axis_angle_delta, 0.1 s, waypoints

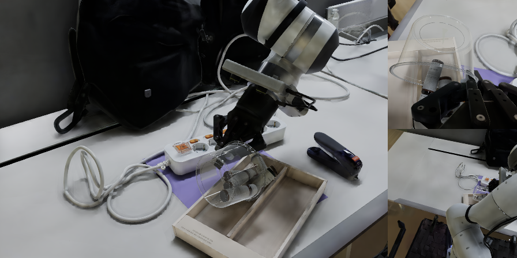R 464 -32 84, -9 79 -60, 99 14 3, 6. Camera 20 359 544, 67 -50 -55, -60 -80 0

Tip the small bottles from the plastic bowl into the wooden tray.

position: -0.7 2.2 -0.6; rotation: 0.99 0.17 -0.02 6.5; gripper: 0.0
